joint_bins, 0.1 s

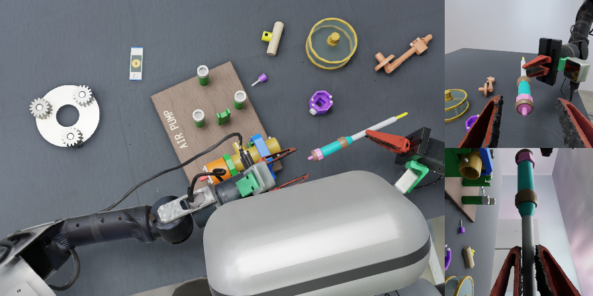R joints -21 98 -49 -34 37 -109, 270 -237 170, 56 83 0, 0 0 100, 9. L joints 5 145 -46 113 18 -65, 248 -78 199, 17 -99 -1, -99 -17 0, 42. Camera 166 75 1037, 17 -5 -98, -26 -96 0

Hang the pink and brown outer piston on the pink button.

128 128 128 128 128 128 0 128 128 128 128 128 128 117
